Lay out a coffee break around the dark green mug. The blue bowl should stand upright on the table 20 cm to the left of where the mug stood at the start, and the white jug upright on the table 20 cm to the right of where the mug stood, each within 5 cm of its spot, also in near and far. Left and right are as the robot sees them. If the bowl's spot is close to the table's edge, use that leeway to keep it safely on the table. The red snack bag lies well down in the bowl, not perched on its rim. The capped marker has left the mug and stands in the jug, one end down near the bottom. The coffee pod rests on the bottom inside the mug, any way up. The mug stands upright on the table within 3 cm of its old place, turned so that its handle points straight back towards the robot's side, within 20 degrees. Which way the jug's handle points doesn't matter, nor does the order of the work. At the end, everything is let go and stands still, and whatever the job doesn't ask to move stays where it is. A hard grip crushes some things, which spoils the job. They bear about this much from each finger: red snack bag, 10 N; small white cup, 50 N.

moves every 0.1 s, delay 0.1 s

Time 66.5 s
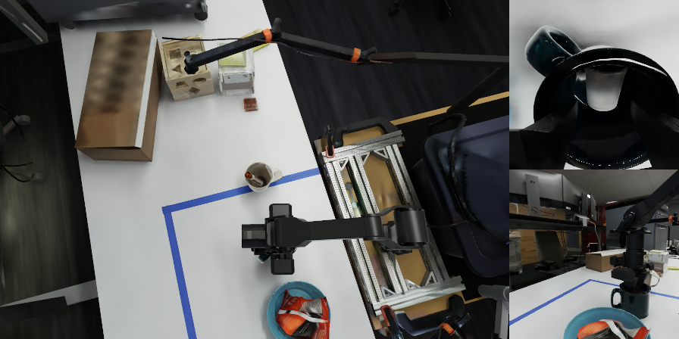C574 R519752266501600500499500600047

R500487500
R500486500500500501495
R500485500500500501495
R499484500500500501492
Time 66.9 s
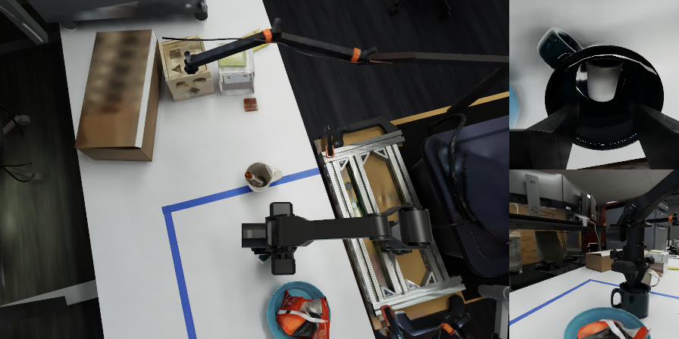C574 R519746266501600500499500600042

R499484500500500500493
R500489500500500500495
R500494500
hold
